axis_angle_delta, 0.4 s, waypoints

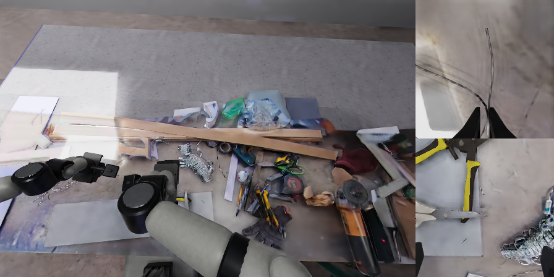R 296 -177 160, -2 1 -100, 100 -1 -2, 89. L 378 121 38, 1 -1 -100, -98 20 -1, 7. Camera 235 -278 691, 39 -4 -92, -4 -100 3

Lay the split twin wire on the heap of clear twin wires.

right gripper: 8.9
left position: -0.2 0.1 0.3; rotation: 0.55 0.49 0.68 0.8; gripper: 0.0
